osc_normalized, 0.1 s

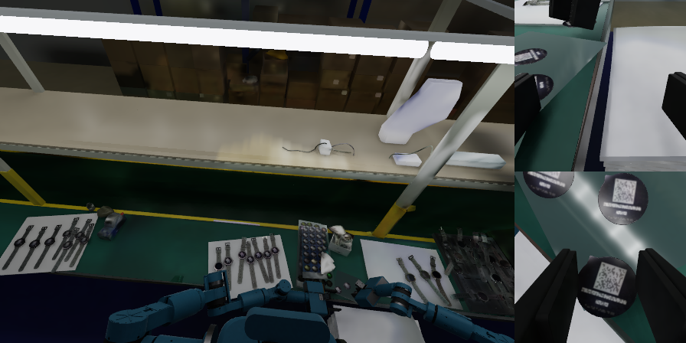R 381 -415 40, 23 25 -94, 74 -68 1, 32. L 344 -318 15, 10 -96 -27, -100 -10 0, 72. Camera -73 59 1272, 70 5 -71, 9 -100 3

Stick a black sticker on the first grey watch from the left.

[0.024, 0.015, 0.028, 0.000, 0.000, 0.000, 0.35, 0.003, 0.012, 0.033, -0.013, 0.010, -0.010, -1.00]
